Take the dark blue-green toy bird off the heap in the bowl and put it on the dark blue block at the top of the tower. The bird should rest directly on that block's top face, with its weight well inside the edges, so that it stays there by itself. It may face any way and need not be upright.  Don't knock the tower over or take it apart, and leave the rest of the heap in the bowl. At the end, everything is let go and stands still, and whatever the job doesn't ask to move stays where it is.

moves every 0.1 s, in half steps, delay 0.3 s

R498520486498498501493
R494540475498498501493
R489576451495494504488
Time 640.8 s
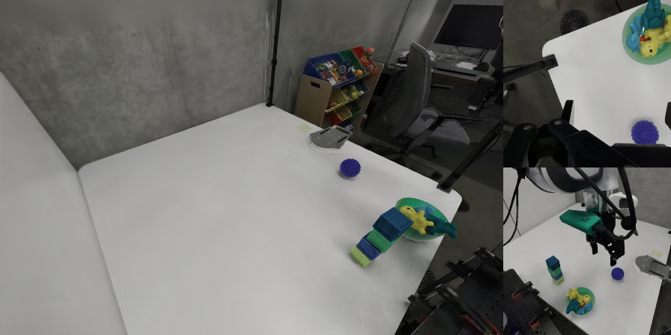C541 R648561365524597503409524467088e650460250

R484602434493490506493
R480622418490488509488
R477630411489484512493
R477634409487482512492
R475636411486482515500
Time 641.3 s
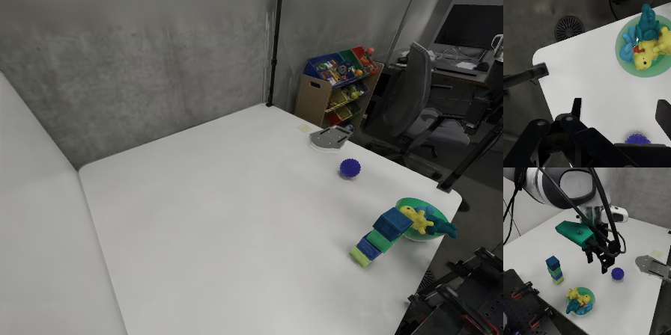C541 R647572358523597500409522464073e650460250

R478640415484482515500
R480644420484484515500
R486642433487486512500
R491640442488488510500
R495616462492492507500
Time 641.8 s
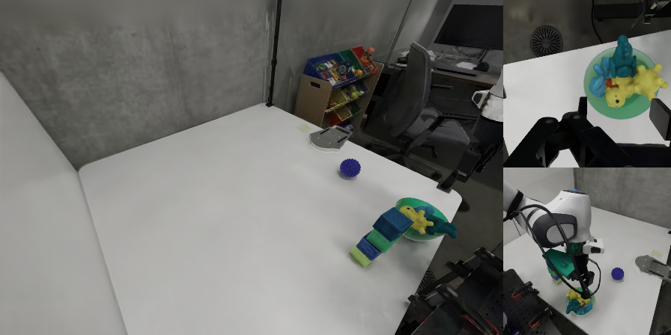C541 R644598341518598493413512453064e649460254

R499592477495496506500
R500556494
R499528502
R497510505
R496500507
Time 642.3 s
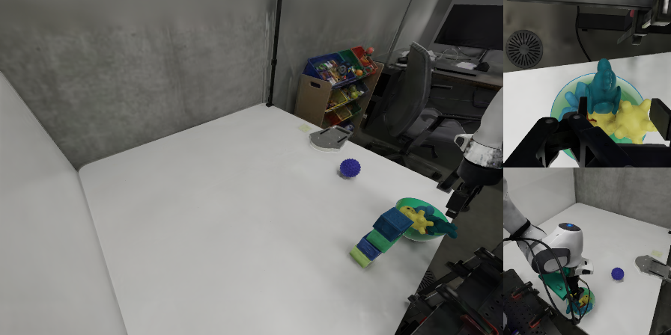C541 R643620331515598487415506447064e645463268

R497498509
R498498507
R498498507
R499498504
hold
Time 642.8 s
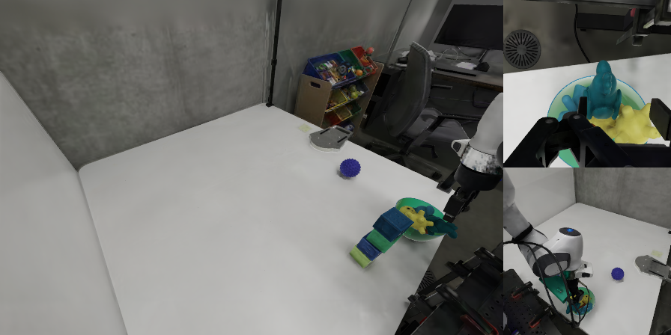C541 R643622331514598487415505447064e644464272

hold
hold
hold
hold
hold
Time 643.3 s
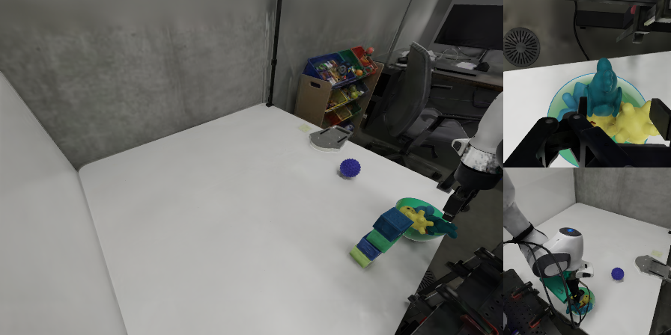C541 R643622332513598488415505447064e644464272

R508514493
R519530488
R526554484502502499500
R531578478
R527580477
R521576481
R516564485
R512554490
R510536497
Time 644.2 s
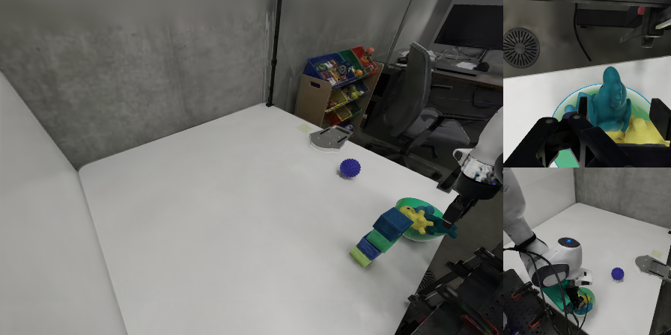C541 R646630330512599489414505449064e643467279

R508522500
R507512502
R505508503
R504506501
R504506501
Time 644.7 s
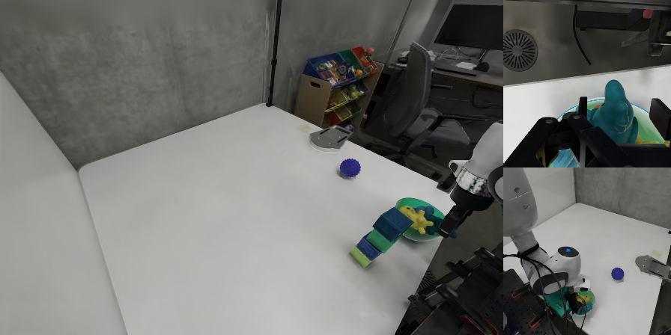C541 R647638328513599488415505448064e641472287

R504506499
R504506499
hold
hold
R496500501
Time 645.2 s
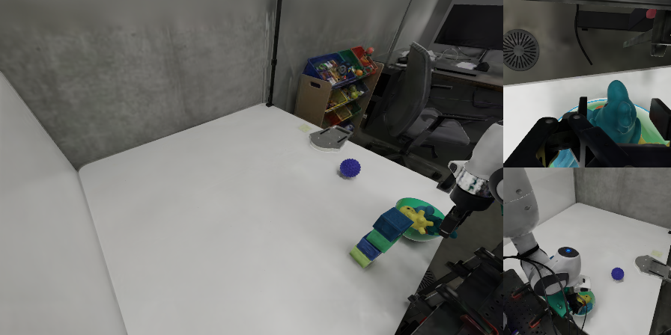C541 R648638328513598489415505448064e641472288

R494498502
R496498499
hold
hold
hold
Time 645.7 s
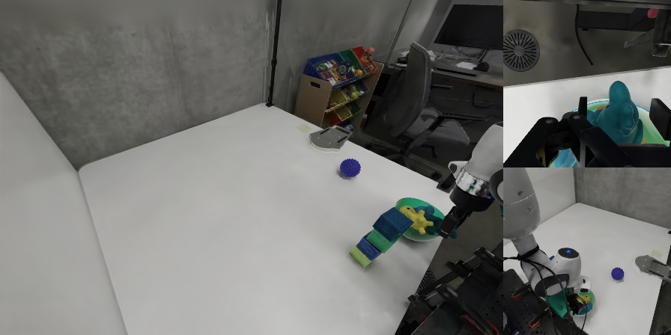C541 R648639328513598489415505448064e641472288

hold
R499498498500500500460
R499498498500500500460
R499498498500500500460
R499498498500500500460
R499498498500500500460
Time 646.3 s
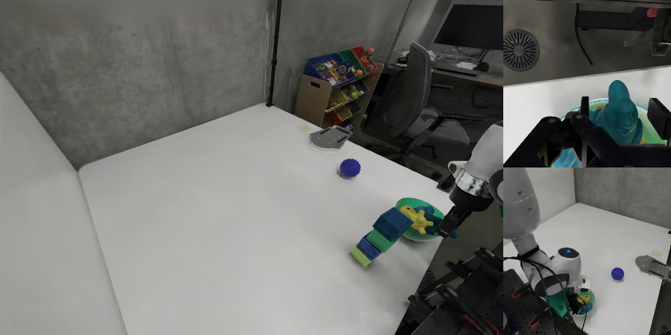C541 R648639328513598489415505448055e641472288

R499498498500500500469
R499498498500500500476
R499498498500500500476
R499498498500500500476
hold
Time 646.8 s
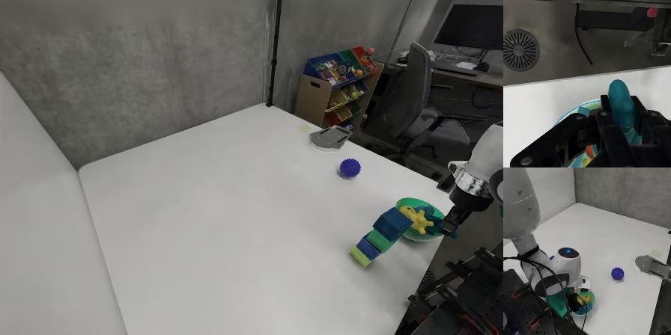C541 R648639328513598489415505448024e641472288

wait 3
R504480499
R506462498
R510434497
R515412495
R517382495488506495490
R517360495479510494490
R499352502468516491490
R474352512459522489490
R439370525451526490490
